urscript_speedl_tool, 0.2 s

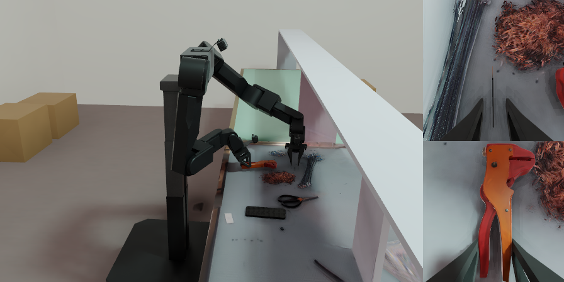R 173 767 1788, 50 86 11, 22 0 -97, 41. L 400 769 1797, -11 83 -55, -99 -2 17, 29. Base. Camera 798, 0 34 94, 100 0 0

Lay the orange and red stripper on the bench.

speedl(in_tool([-0.010, -0.053, 0.033, -0.19, -0.03, 0.38]), a=5) # right
rq_move(113) # right
speedl(in_tool([0.017, -0.010, -0.129, 0.02, 0.00, 0.01]), a=5) # left
rq_move(153) # left
set_base([0.000, 0.000, 0.00])
